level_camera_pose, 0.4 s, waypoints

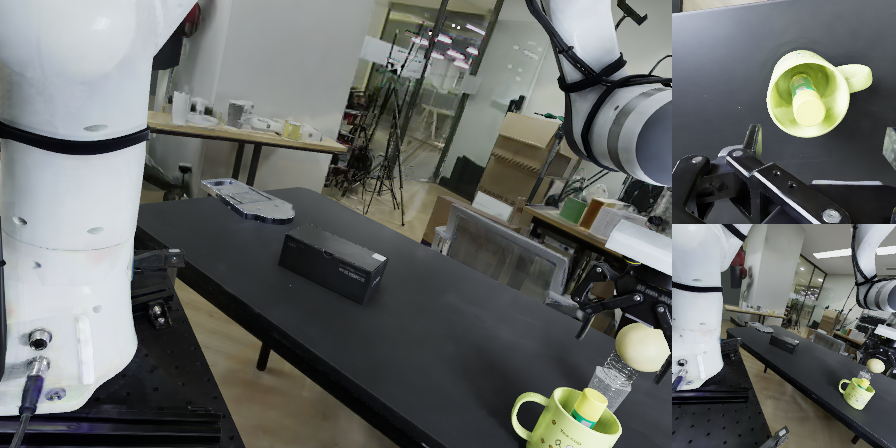R 437 251 468, 0 100 1, -72 0 69, 84. Camera 430, 9 34 94, 96 -27 0
R609563367500600501428500569084

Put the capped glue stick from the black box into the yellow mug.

R610563367500600500428500570084
